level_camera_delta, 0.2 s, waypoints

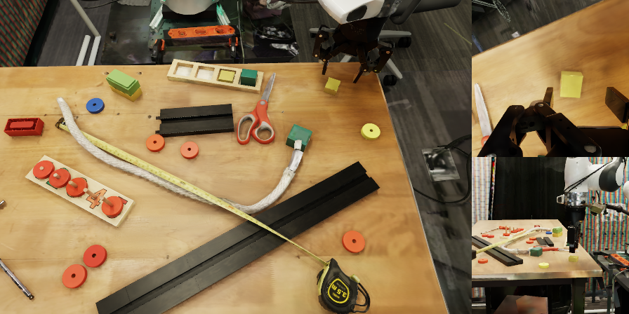R 220 492 456, 0 100 -1, 94 0 -35, 60. Camera 541, -1 89 46, 100 1 0

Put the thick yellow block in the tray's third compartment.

R499499498500500500500
